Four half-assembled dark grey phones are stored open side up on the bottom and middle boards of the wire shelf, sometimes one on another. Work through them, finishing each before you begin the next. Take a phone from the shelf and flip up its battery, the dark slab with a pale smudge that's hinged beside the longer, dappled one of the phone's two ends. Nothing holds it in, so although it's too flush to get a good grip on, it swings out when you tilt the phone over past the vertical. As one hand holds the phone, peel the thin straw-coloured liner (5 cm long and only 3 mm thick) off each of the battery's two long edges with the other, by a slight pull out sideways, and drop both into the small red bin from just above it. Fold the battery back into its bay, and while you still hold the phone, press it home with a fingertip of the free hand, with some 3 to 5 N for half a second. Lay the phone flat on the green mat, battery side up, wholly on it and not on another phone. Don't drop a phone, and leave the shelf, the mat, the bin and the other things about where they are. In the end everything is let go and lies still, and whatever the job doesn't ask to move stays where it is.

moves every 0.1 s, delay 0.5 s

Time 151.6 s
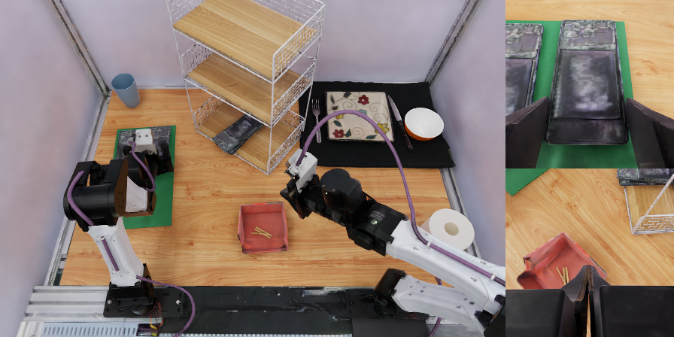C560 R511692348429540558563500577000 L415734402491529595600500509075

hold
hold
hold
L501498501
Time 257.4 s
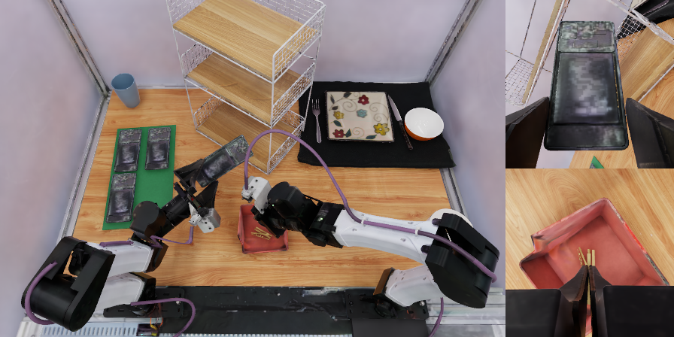C560 R497720340436566538551500586002 L468696363574490566537589472075

hold
R500500500500500500522 L501502499492501494490
R500500500500500500522 L502506498484502487490
R500500500500500500519 L506512495468504475490
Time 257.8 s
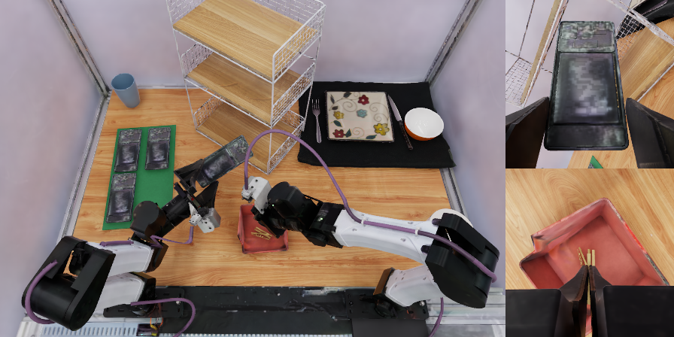C560 R497720340436566538551500586002 L468697363574490566537588472075

L508517492456506465490
L511519488446507458490
L513519486441507455490
L514517484438507453490
L515514482437507452490
L515509482436506451490
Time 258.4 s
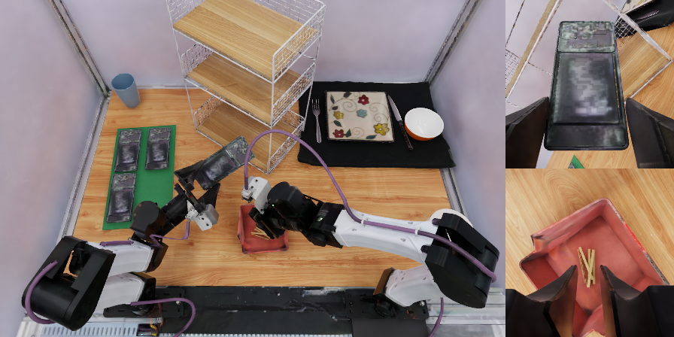C560 R497720340436566538551500586023 L468698362574490567548578459075

L515504481436506451490
R499491504500501500500 L513501482435505451490
R498482508499502499500 L512498484435505451490
R495464515499505498500 L510493486435504451490
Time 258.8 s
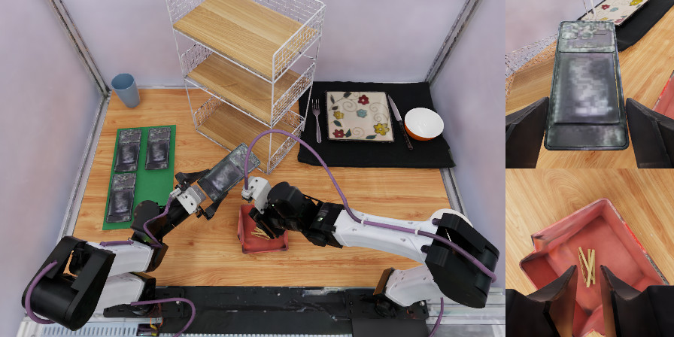C560 R497720340436566538551500586023 L472703359574492567566523429075

R491448523499507498500 L509490488436503451490
R491435528498510497500 L506488492435503451490
R496434531496513495500 L503486495436502450490
R503439531495515492500 L501486498441501454490
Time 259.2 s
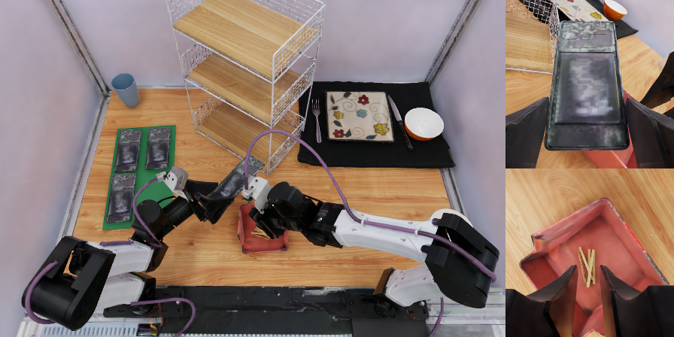C560 R497720340436567538551500586023 L476704354574495567557452433075

R508444530494516491500 L499487501446501458490
R509454528493516490500 L498491502456501467490
R509460529493516489500 L498495503464500475490
R504479536493517489500 L499499503476500484490
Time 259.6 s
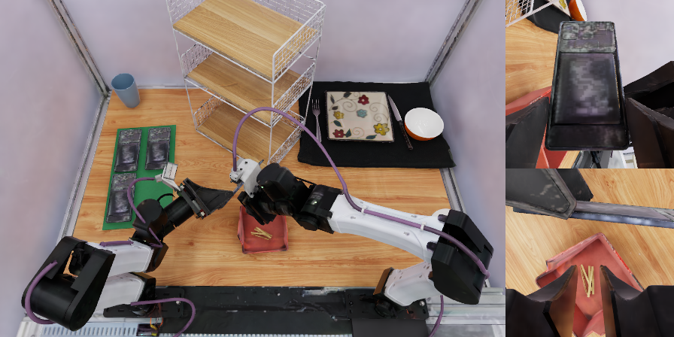C560 R490703345435565540552500585023 L478701351574498567521406474075

R499495542492519489500 L499501502484500491490
R497515544492519489500 L500501502491500495490
R496525543493518489500 L500502501495500498490
R501527534495516491500 L500501501497500499490
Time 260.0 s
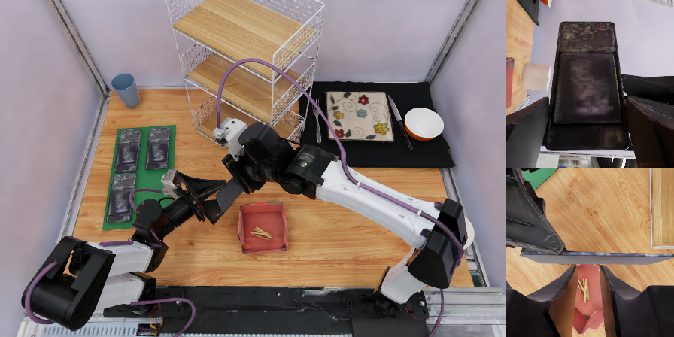C560 R484682355441567545561501579023 L478697351574499567482403519075

R504521527497514493500
R510511517499511496500
R512503512501509498500
R514498509501507499500
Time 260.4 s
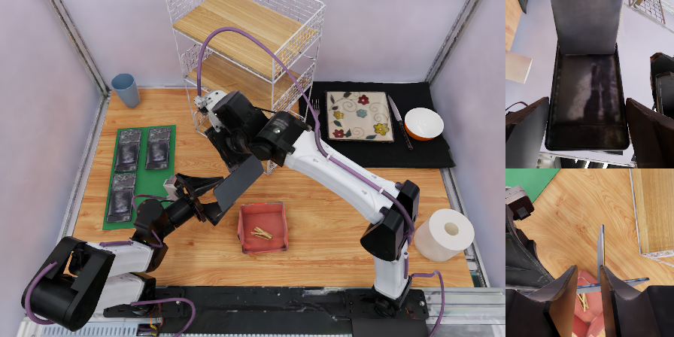C560 R477680368451573548570500571023 L478696351574501567472410533075

R514498508501507499500
R513495508502506500500 L500498500
R513494508502506500500 L500497500
R513493508502506500500 L500497500
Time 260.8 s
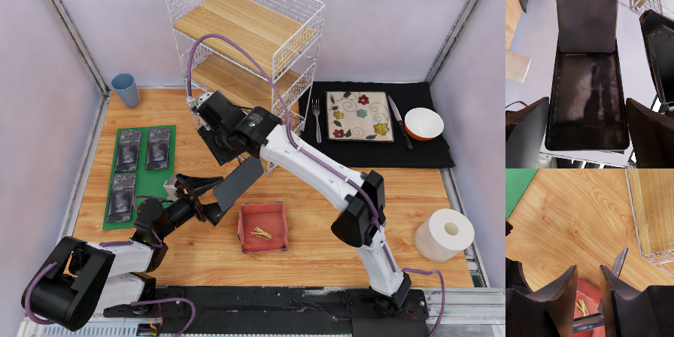C560 R474689373461578548575498566023 L478697351574502567471411535075

R512489509503505501500 L500497500
R511488509503505501500 L500498500
R510488508503505501500
R508488504502504502500
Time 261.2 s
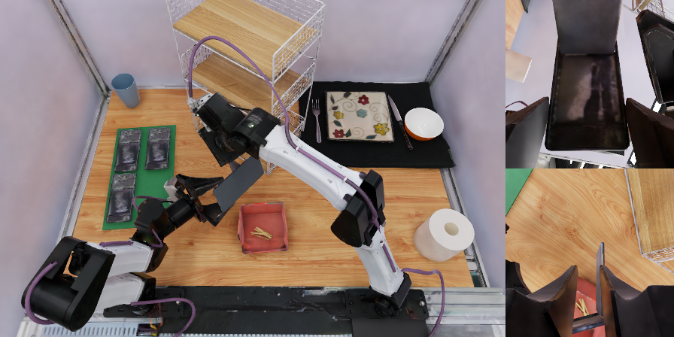C560 R474691373462579548576497565023 L478698351574503567471411536075

R505488501502502502500
R502490498
R501494498
hold
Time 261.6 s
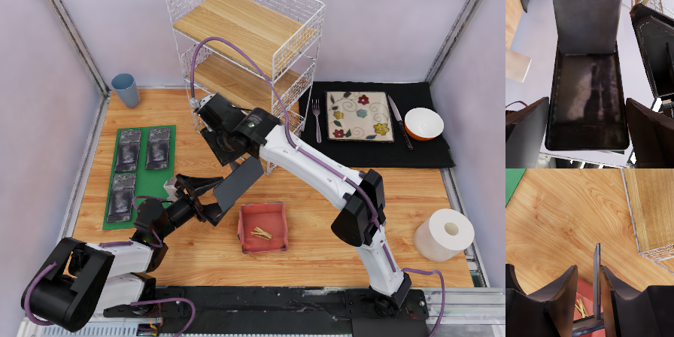C560 R476692375464580549578497563023 L478697351574503567471411536075

R498506499
R498507500
R498505500
R498505500
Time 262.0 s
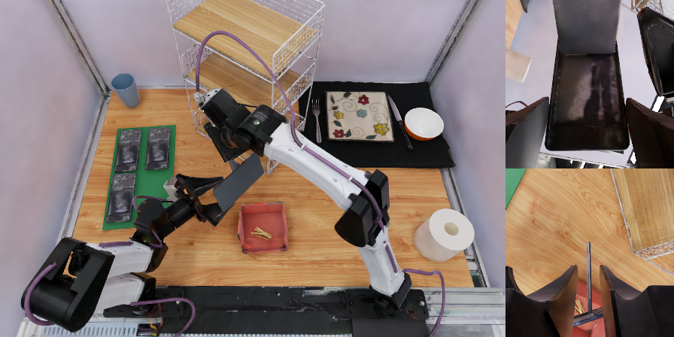C560 R477688376464578552580497560023 L478697351574503567471411536075

R498505500
R498505500
R498505500
R498505500
